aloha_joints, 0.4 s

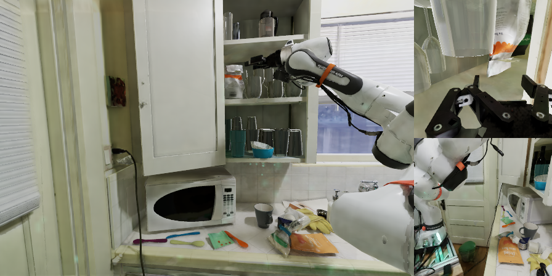R joints -91 69 124 -85 -53 147 -12, 648 -258 830, 96 27 0, -27 96 1, 76. Camera -74 448 563, 85 -52 -9, -53 -85 -2
[-1.586, 1.198, 2.163, -1.489, -0.933, 2.562, -0.207, 0.86]

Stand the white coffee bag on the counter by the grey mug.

[-1.480, 1.109, 2.054, -1.399, -1.002, 2.642, -0.128, 0.86]
